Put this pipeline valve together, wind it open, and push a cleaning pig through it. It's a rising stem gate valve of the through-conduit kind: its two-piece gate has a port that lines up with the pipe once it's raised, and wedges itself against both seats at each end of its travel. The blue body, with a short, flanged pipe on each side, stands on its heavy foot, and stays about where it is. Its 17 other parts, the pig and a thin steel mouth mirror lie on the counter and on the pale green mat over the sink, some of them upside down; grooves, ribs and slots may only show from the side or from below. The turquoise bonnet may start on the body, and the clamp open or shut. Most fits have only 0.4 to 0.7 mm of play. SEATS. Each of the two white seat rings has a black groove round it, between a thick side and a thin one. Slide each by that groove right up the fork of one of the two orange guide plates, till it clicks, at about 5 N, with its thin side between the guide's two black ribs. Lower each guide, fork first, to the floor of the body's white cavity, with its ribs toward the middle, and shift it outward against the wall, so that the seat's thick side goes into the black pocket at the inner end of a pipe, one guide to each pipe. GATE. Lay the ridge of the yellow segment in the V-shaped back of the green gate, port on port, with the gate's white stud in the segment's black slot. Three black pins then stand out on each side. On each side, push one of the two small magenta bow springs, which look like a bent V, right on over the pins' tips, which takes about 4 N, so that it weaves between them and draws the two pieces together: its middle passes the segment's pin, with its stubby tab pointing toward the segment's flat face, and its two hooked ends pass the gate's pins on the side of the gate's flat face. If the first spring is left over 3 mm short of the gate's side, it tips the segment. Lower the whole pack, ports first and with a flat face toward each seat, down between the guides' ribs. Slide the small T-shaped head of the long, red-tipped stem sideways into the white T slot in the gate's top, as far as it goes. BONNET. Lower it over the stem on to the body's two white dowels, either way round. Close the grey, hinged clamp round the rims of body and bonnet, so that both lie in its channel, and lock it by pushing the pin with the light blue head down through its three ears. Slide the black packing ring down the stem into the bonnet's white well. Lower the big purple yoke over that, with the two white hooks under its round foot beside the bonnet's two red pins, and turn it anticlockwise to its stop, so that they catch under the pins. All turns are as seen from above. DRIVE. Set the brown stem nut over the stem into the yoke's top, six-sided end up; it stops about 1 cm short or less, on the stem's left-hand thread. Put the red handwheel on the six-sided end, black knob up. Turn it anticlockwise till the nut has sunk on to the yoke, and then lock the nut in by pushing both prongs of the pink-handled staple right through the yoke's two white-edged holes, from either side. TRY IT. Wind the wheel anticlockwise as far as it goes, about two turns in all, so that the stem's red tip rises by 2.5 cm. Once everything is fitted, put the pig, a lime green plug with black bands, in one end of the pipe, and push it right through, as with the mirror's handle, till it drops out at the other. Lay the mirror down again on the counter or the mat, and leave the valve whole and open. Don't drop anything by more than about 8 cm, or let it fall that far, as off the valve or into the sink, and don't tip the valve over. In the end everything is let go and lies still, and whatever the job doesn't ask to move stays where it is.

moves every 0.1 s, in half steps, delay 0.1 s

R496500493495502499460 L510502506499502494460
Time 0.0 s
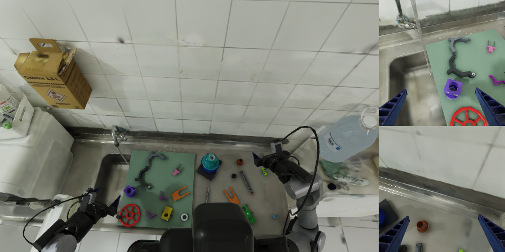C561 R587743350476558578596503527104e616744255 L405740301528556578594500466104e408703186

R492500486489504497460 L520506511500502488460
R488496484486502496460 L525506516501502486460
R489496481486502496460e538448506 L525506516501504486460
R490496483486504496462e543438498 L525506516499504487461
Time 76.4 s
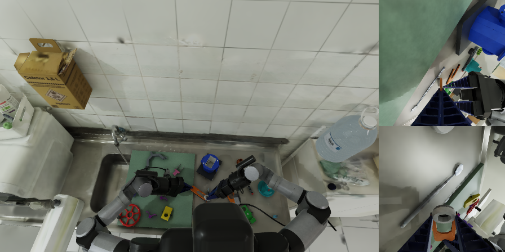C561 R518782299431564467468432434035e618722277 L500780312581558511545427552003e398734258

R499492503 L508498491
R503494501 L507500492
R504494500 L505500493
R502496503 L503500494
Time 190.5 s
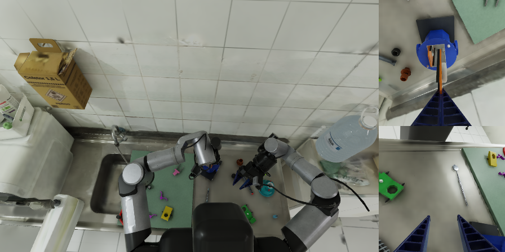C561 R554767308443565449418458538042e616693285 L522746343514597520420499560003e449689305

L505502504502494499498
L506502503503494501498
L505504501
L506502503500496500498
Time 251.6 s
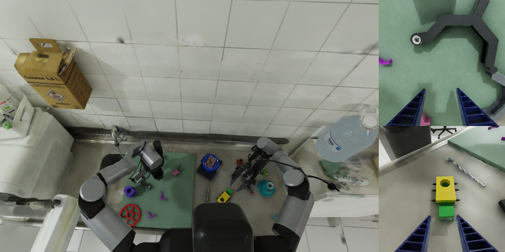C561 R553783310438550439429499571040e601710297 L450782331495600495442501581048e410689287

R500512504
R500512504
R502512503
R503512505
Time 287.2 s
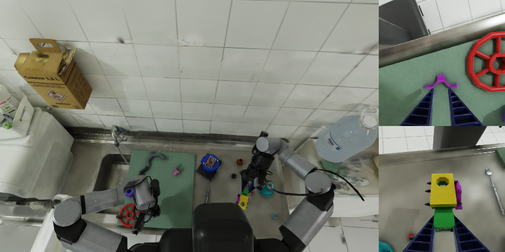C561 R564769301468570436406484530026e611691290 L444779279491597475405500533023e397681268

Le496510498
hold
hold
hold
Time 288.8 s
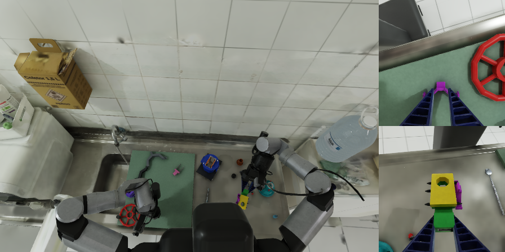C561 R564769301468570436406484530026e611691290 L444785277491597476406499533023e397684269

L500508496
L500506496
L500506496
L500508496
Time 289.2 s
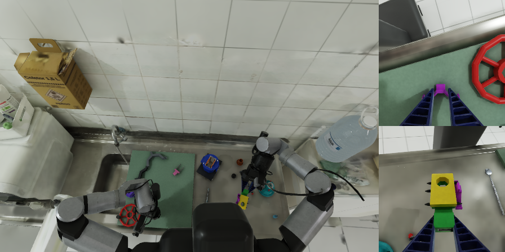C561 R564769301468570436406484530026e611691290 L443786277491597476406499533023e397685269

L500508496
L500508496
L501508497
L501506497e497512499
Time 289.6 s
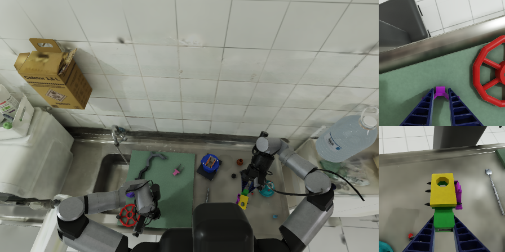C561 R564769301468570436406484530026e611691290 L443788277491597475406499533023e397685269

Le496512498
L500500500500500500476
L500500500501500502476
L500500500501500502487
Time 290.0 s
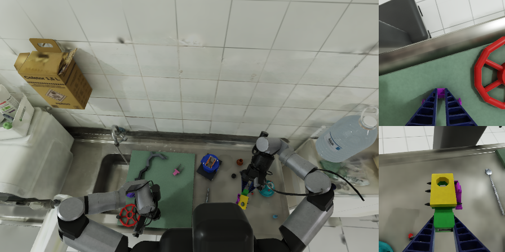C561 R564769301468570436406484530026e611691290 L443788276491596476405499533013e396687269

L500500500500500500487
L500500500500500500487
hold
hold
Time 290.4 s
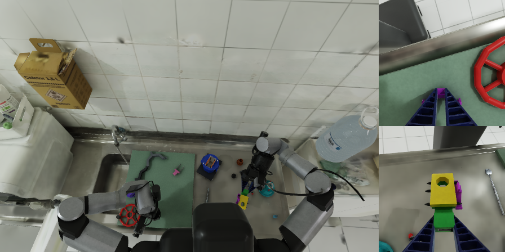C561 R564769301468570436406484530026e611691290 L443788276490596476406499533013e396686269

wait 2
R495510507506490506490 L501490502
R489518513512478509490 L501480502
R486516512511480507490 L500480504
R486510512509484508490 L500480512504502500490
R487508514512482509490 L500476516506504499490
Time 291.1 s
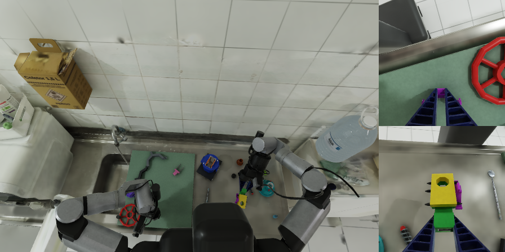C561 R562772304473573437404476514026e609692292 L443785277490597476406499533013e396685268

R487508514512480509490 L500474516506506499490
R489506509509482508490 L499482522509508499490
R489502509507486505490 L500490528512508500490
R491500508507488505490 L499494531512508500490
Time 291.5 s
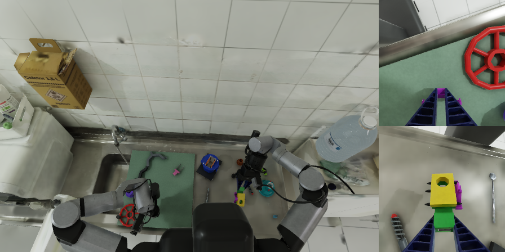C561 R560774306477576439404471501026e607693293 L443781281489598482407497537013e396683266

R491500508507488505490 L499494531512510500490
R492502507507488505490 L499492531512510500490
R491500505505492504490 L501494522509506499490
R492500507505492504490 L501494522509506499490
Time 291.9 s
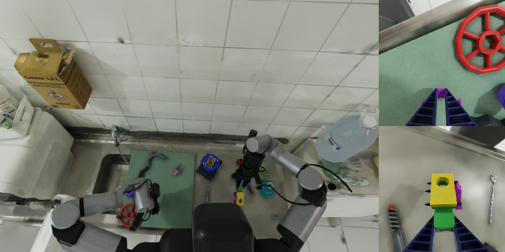C561 R559774307479578441405468492026e606693294 L443780287488599490410494543013e396683266

R491500508506488506490 L502492527510510501490
R489498509507488505490 L501492530512510500490
R491498508507488505490 L501492530512510500490
R491498508508486507490 L501492530510510501490
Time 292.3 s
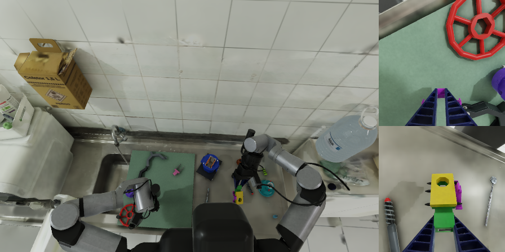C561 R557774308481580443408466483026e605693295 L443779292487599498413490548013e396682266

R492500507505492504490 L500494521507508500490
R491498505504490502490 L500494521508508502490
R491496508504486502490 L502492527510510501490
R489494509504486502490 L503492529512512500490e497508499
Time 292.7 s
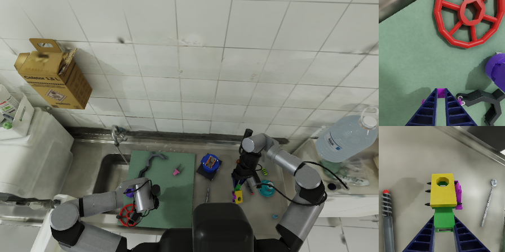C561 R556774309484581444411464473026e603693296 L443778297486599505416486553013e396682266

R489494509503486501490 L502492531513510502490e496508498
R491494508503486501490 L501494525510510501490
R489494509504486500490 L503492526510512501490
R489494509504484500490 L502492527511510503490
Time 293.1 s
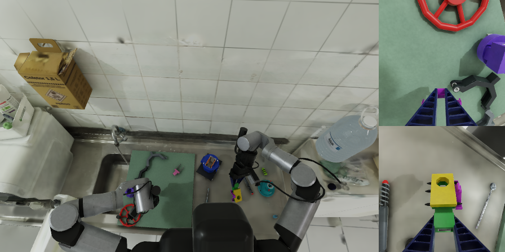C561 R554773311490582444414465464026e599692298 L443776303486598514421480558013e395683266

R486492508503482501490 L502492527511512503490
R487492510502484499490e469484513 L503490529511512503490
R489492509502486499490e472482511 L502490524510510501490
R492492509503486498490 L503490526510512501490
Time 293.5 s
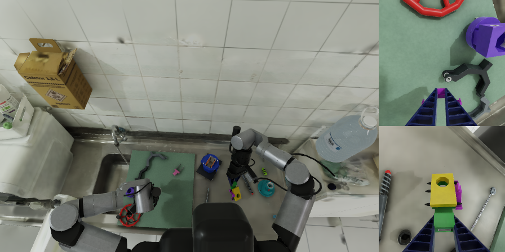C561 R551772312497583445419466453026e594691301 L443775309485596523426474562013e395683266

R491492508503484498490 L503490529511512503490
R488492507503484498490 L503490529511512503490
R488490507503484498490 L504490528511514503490
R492492507502488499490 L504494519508510502490
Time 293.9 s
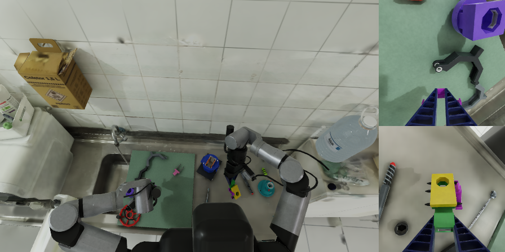C561 R549770313505584446424468443026e589689302 L444772315486594532433467566013e395683266

R491490508504486500490 L503494517506510503490
R489490509504482500490e471480505 L504494523509512504490
R483486507503480498490e465478507 L504492528512514505490
R489488509505482497490 L504494523509514504490
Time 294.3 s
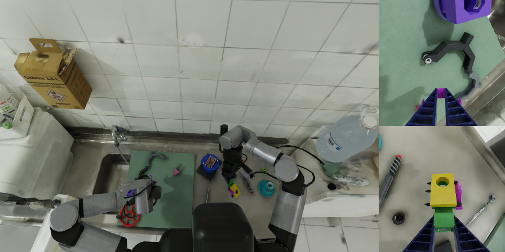C561 R547768315511585449431470434026e584687303 L444771320486591540439460569013e395683266

R489488509503482498490 L506494522509514504490
R488488507503482498490 L505492525512514505490
R484488509506480499490 L505492525512514505490e496512498
R486488508504480500490 L505492520509514504490e496514498
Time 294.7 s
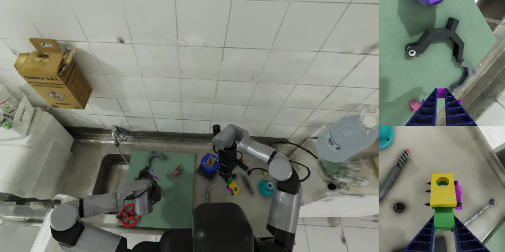C561 R545766317519587454440473424026e578685304 L445769326488586549448452571013e395684266

R486486503504480500490 L506490522510514506490
R486486508506480499490e476478498 L507490524511514507490
R485484506506478499490e473478497 L509492525511516507490
R489488504504484500490 L506494519509514504490
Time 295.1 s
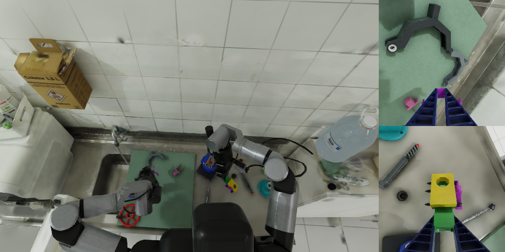C561 R541763318526588461452476415026e574682304 L446766331489581557458444572013e395685266

R490488506504482500490 L507494517509514504490
R486486508506478499490 L505490520511516507490
R483484507506476499490 L510492522511516507490
R489488504504484500490 L506496515507510505490
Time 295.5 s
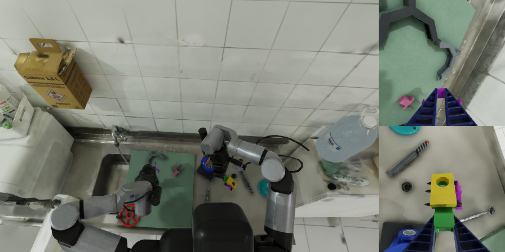C561 R539761319532589468465480408026e570679304 L448764336493576565469436571013e394686265

R489488504504484500490 L508496514508512507490
R487486505506478499490 L509492520512516509490
R482484505507476500490 L511492519511518507490
R489490504504484500490 L508496509505512504490
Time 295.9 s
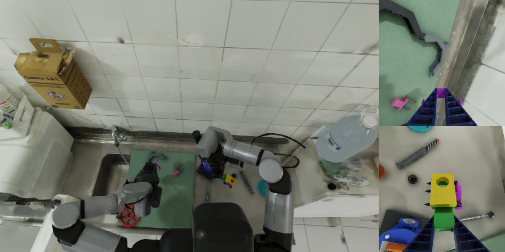C561 R537758320536590476478484404026e567677303 L451762340497570571480430568013e394687266

R490492506504486500490 L503496510506510506490
R490490506505482501490 L506494515509512508490
R487488505505482501490 L506496515508512507490
R489488504505484501490 L509496511507512505490
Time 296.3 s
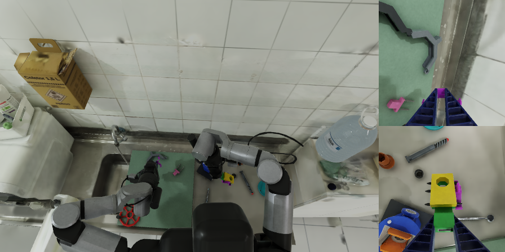C561 R535756321538591483489487402026e566675303 L452761343500566575489425565013e394687265

R492492502503488501490 L504498507505508504490
R492494502503490501490 L501498506505506504490
R491494505504488500490 L504496507507508505490
R489492504505486501490 L506498506506510506490
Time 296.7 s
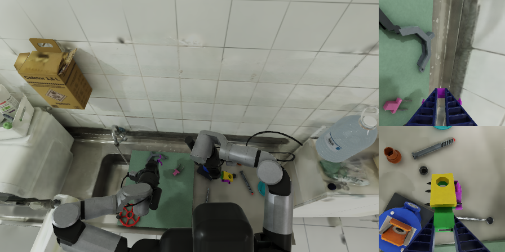C561 R533755322540591489497489401026e565673302 L453759345502561579495421561013e394688265

R490492503503488501490 L506500506506508506490
R493492504503490501490 L504498507506506506490
R495494503503490501490 L505500504502506503490
R494494501503490501490 L503498505504506502490e496508493
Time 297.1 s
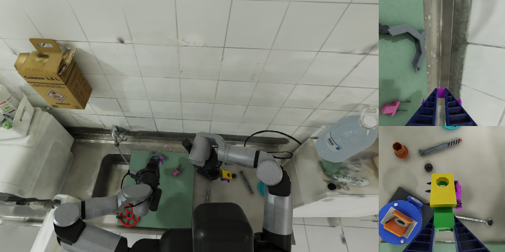C561 R532754322540591494505491401026e564672302 L455759346505559581501419559013e394688265

R495494503503492501490 L501498506505506504490e496510493
R493494504504492502490e505506501 L502498503505506504490
R493494504504492502490e506506503 L505496504505506504490
R496496500501492502490 L505498504505506504490
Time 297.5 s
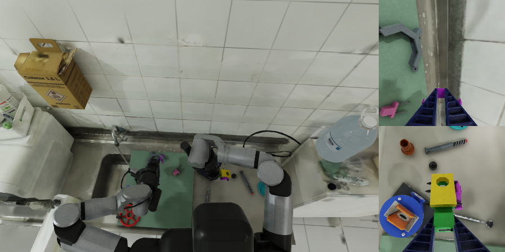C561 R530752323539592498511493401026e564672301 L456758347507556583506417556013e393690265

R497496502503492501490 L505500504504506502490
R496494505503492501490 L504502502502506503490
R493494504503490501490 L504500502503506505490
R493494504503492501490 L503498505505506504490
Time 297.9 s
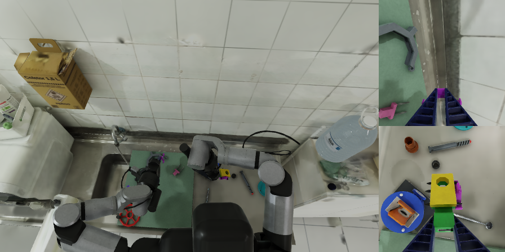C561 R530752323539592501517494402026e565672301 L457757348509554584511416553013e393690265

R495494503503492501490 L505500504504506502490
R497496502503494501490
hold
hold
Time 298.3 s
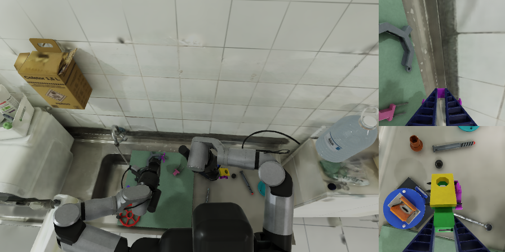C561 R529751323539592504521495402026e565671301 L457757348511552585513415551013e393690265

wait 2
R490492506505484501490 L510496506509512508490
R482486508509470504490 L520490511516524516490
R485490502506478503490 L513498506508514509490
R488490503505478501490 L513496506510514510490
